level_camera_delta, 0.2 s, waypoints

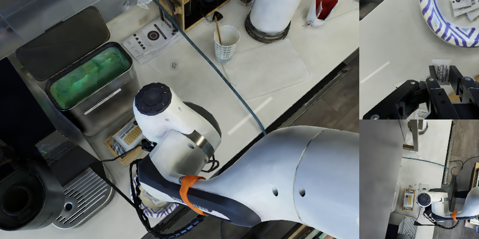R -45 766 194, 3 100 -3, -100 3 -6, 24. Camera 837, -2 93 36, 100 2 0

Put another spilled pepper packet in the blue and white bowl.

R462507437504502503477
